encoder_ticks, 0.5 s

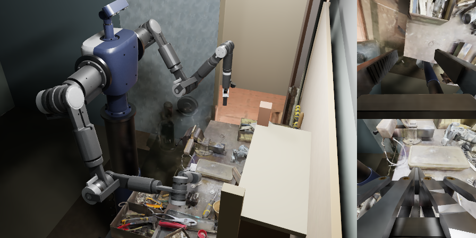R joints -71 77 91 -82 64 101 -85, 477 -148 66, -3 77 -63, 100 4 0, 0. L joints -128 -105 104 -102 8 143 -28, 488 344 194, 1 4 -100, 24 -97 -4, 74. Camera 782 -1242 1161, -28 78 -56, 94 34 0
1241,2922,3085,1117,2776,3199,1084,0,587,858,3234,884,2138,3673,1733,74

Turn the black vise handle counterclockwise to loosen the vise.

1241,2922,3085,1117,2776,3199,1084,0,619,831,3548,863,1835,3610,1839,74
